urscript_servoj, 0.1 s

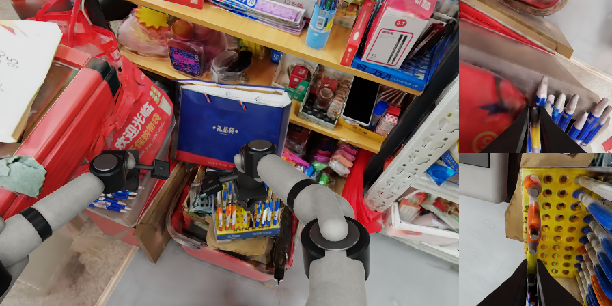R joints -66 18 -85 -53 9 15 -75, 460 -142 52, -34 -1 -94, 93 16 -34, 8. L joints -44 27 -57 -78 -28 38 -69, 521 162 41, 5 5 -100, -100 -3 -5, 10. Camera 101 -82 970, 49 -1 -87, 1 -100 2
servoj([-1.1479, 0.3181, -1.4883, -0.9239, 0.1593, 0.2662, -1.3028]) # right
rq_move(232) # right
servoj([-0.7725, 0.4658, -0.9892, -1.3652, -0.4886, 0.6717, -1.2035]) # left
rq_move(227) # left

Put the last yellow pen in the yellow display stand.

rq_move(248) # right
rq_move(229) # left
